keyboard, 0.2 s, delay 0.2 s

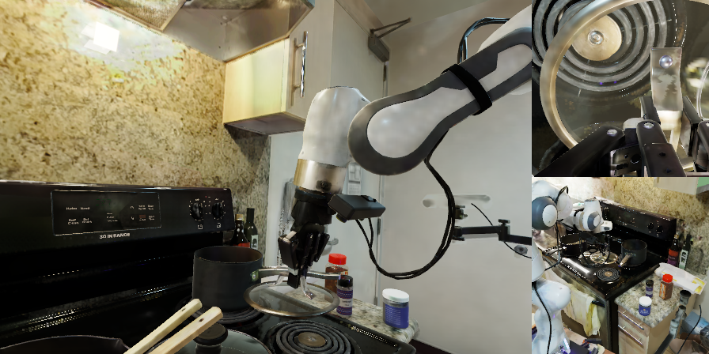R 66 168 504, -14 98 12, -67 0 -75, 18. Camera 360, 0 -3 100, 100 -5 0

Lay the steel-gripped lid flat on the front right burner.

> d10 f17 w13 x18
